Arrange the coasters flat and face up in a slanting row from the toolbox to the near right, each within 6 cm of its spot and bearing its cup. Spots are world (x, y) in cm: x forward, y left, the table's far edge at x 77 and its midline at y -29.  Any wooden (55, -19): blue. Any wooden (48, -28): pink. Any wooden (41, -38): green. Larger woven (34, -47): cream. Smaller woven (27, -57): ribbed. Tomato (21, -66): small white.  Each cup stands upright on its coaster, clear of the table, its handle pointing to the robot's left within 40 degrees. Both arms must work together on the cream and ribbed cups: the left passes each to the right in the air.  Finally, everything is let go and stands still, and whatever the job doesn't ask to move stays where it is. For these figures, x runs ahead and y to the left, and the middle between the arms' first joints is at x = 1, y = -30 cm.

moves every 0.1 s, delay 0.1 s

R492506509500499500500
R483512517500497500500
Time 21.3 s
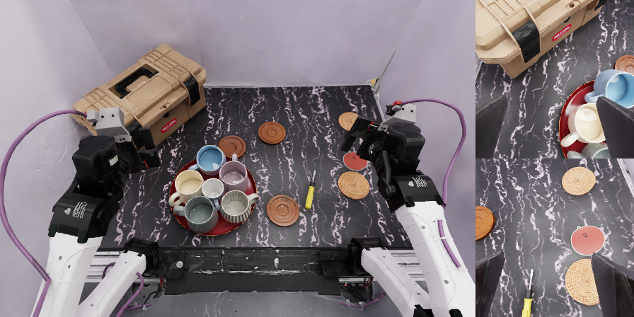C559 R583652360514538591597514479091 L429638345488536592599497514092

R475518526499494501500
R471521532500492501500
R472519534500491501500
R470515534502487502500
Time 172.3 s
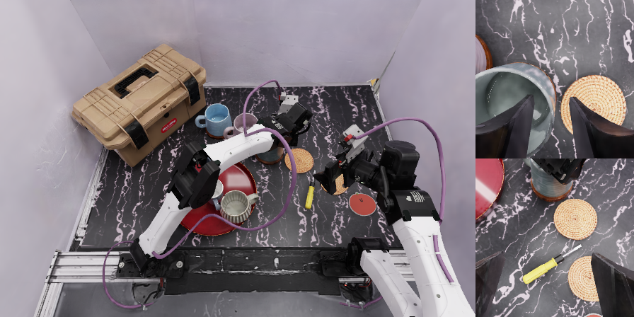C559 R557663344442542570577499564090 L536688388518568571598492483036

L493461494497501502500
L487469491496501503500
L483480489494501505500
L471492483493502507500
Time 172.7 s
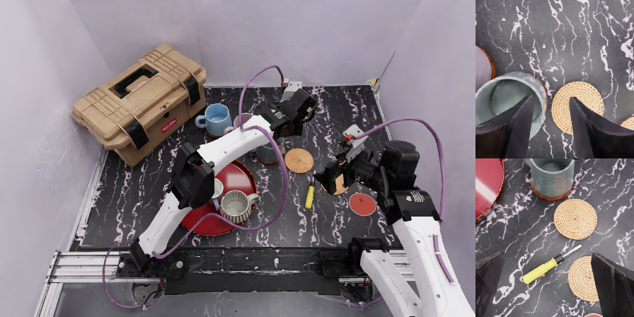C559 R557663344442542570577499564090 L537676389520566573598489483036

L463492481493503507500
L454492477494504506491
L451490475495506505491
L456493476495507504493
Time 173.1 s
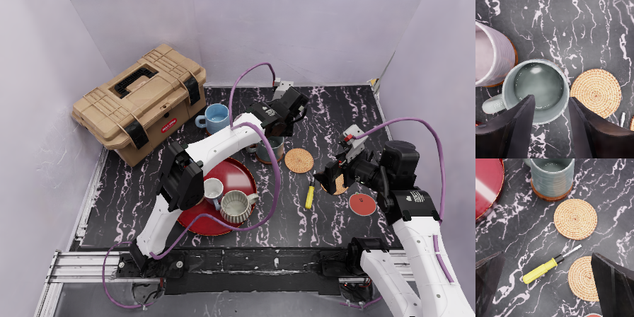C559 R557663344442542570577499564090 L522672383515569570599495484028

L461497477495508503500
L463502478495509503500
L461508475494509503500
L473508480494508502500
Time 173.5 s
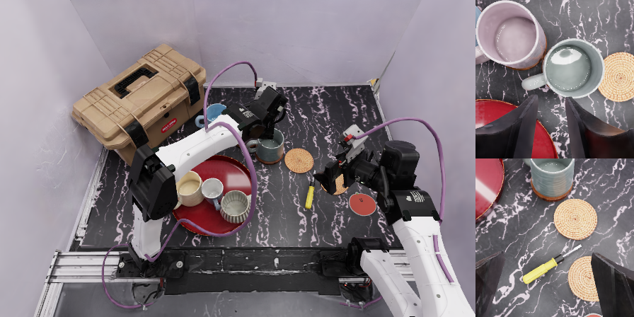C559 R557663344442542570577499564090 L509670378515571569598498481028

L474506481495508502500
L473506480495509502500
L463511475494509504500
L471510479494508503500
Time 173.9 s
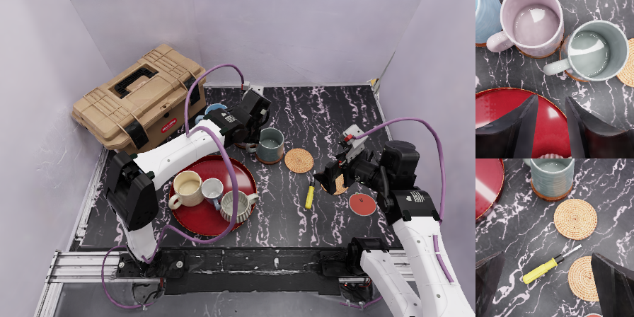C559 R557663344442542570577499564090 L500670374515572568598500478028

L472506481495508502500
L472509479495509502500
L464516474493509504500
L472514478493508503500
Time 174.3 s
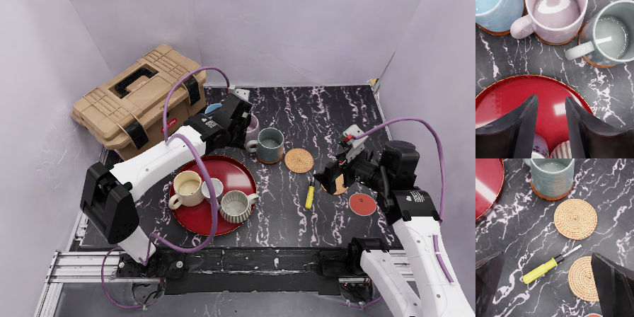C559 R557663344442542570577499564090 L488669370516572568597501476028

L473511479494508503500
L472513478494509503500
L463519473492510505500
L471517477493509503500
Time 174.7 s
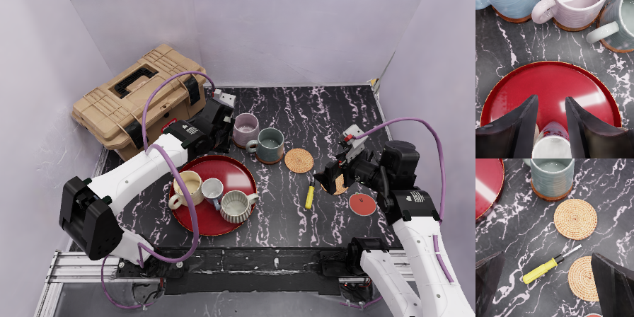C559 R557663344442542570577499564090 L477668366516572567596503474028

L473515477493509503500
L472518475492510504500
L465522472491510505500
L473520476491509504500
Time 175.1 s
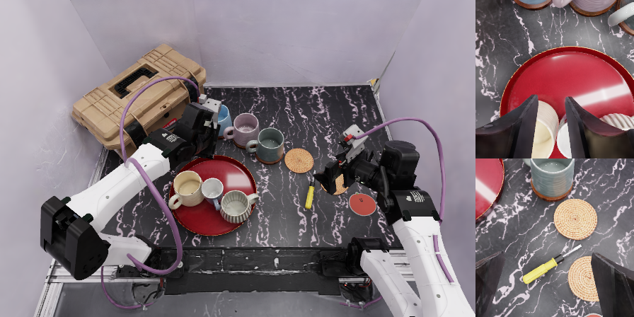C559 R557663344442542570577499564090 L467668362516572567596506472028

L473521474491509504500
L472524473490510504500
L465529469489511504500
L473525473490509503500
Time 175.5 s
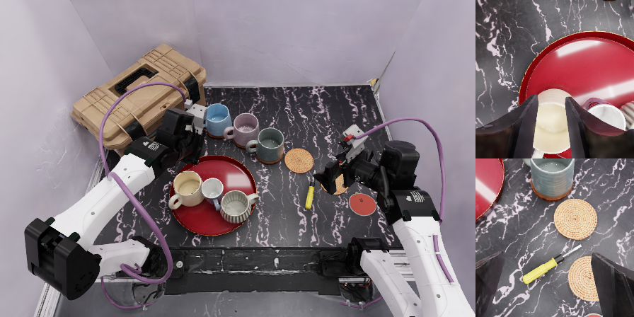C559 R557663344442542570577499564090 L457670359514573567595508471028

L480525474490511502500
L486527476490511502500
L485531476489511502500
L485529477490509502500
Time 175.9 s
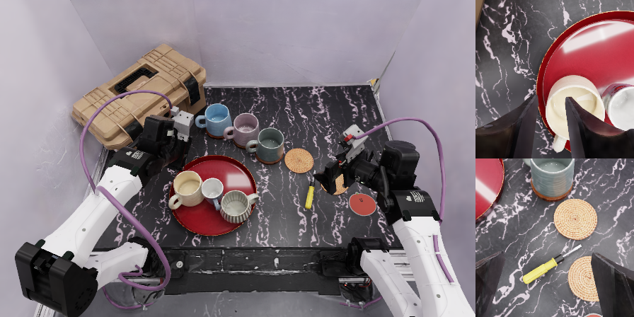C559 R557663344442542570577499564090 L449672355514574566594511468028

L492524479490509501500
L499525482491509500500
L503527484490508499500
L504529485490507499500
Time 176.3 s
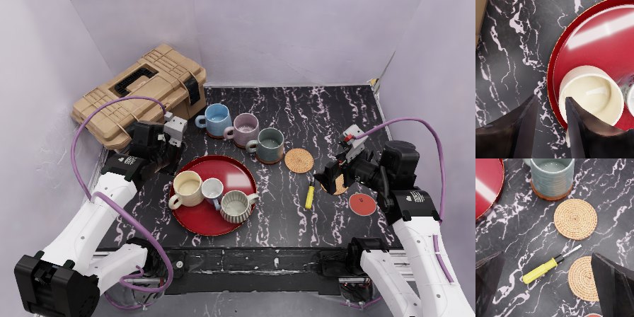C559 R557663344442542570577499564090 L445675353514575565593512466028

L505527488492506498500
L506524491493506497500
L506524492494506497500
L506520492494506497500
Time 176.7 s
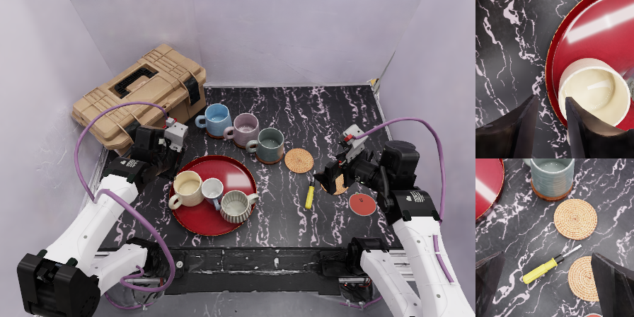C559 R557663344442542570577499564090 L444679352514576563593512465028

L507517492494506497500
L508514492494505497500
L508513492494505497500
L508513492494505497500
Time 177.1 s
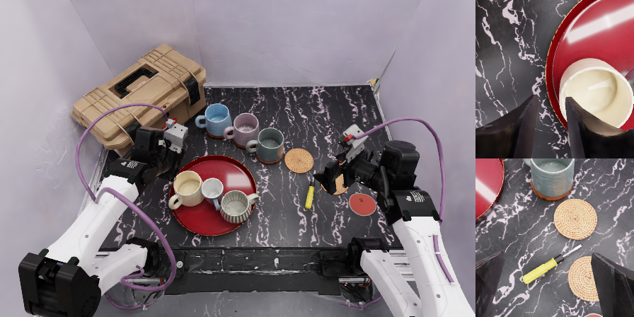C559 R557663344442542570577499564090 L444680352515576563593512464028

L508514491494505497500
L507513492494505498500
L505511493495503498500
L503507496497502499500
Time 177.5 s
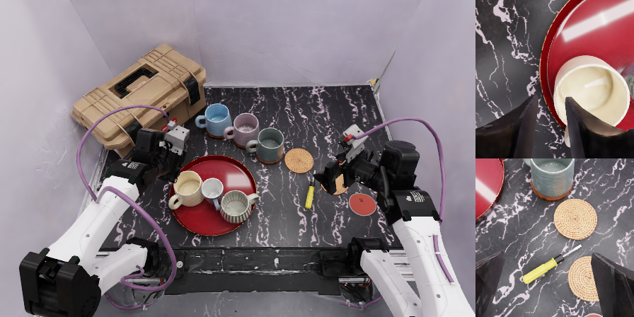C559 R557663344442542570577499564090 L445682351518578560591509461028

L501504497
L500502498
hold
hold
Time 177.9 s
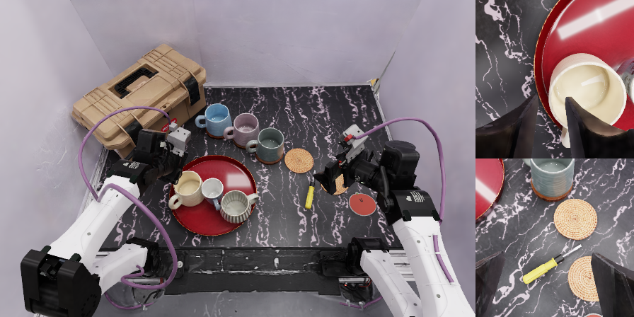C559 R557663344442542570577499564090 L446684350519579558591508459028

L498509499499498501500
L497517499499496501500
L496527499498496501500
L495529502499496501500
L496524507501496500500
L497520509503496500500
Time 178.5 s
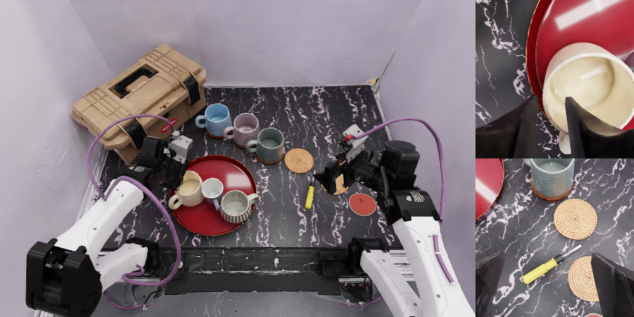C559 R557663344442542570577499564090 L445695347518583553591506459028

L498506511506497499500
L499495512508497499500
L500489512508497499500
L499489510507497499500
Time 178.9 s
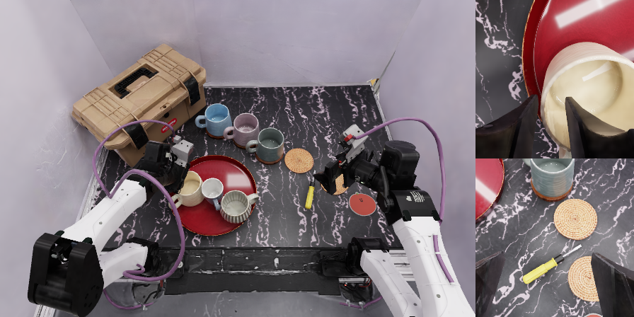C559 R557663344442542570577499564090 L445697348518582555591507460028

L499491508505497499500
L499493506505497499500
L498493506504497500473
L498493506504497500473
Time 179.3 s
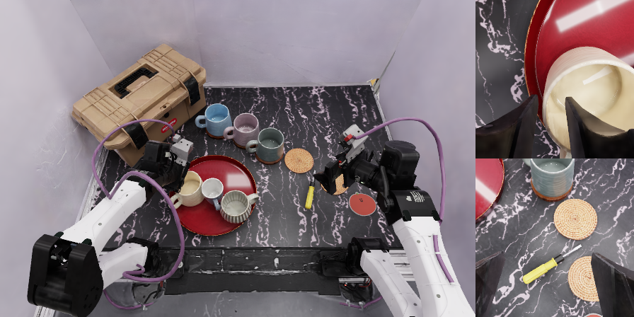C559 R557663344442542570577499564090 L445696349518581556591507460018

L498494505503497500482
L499495504503498499495
L499495504503499500495
L500496504502499500495
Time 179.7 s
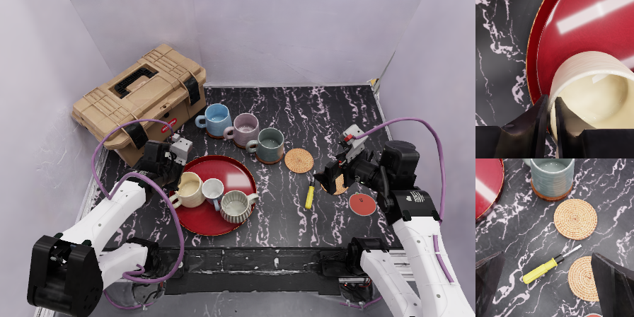C559 R557663344442542570577499564090 L445696349518580557592507461006

L499486504
L499477503
L497458503
L497441504
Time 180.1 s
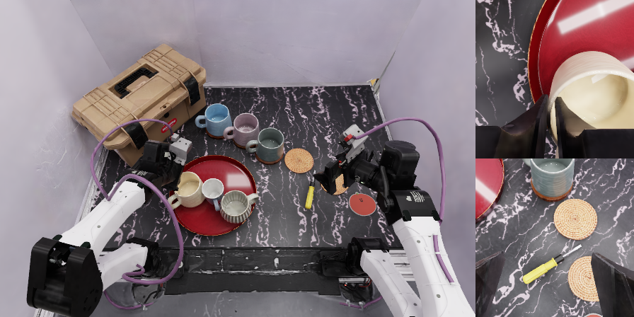C559 R557663344442542570577499564090 L443691349515580557593508463006

L497430504
L498430501
L498444496
L498458492497503500495
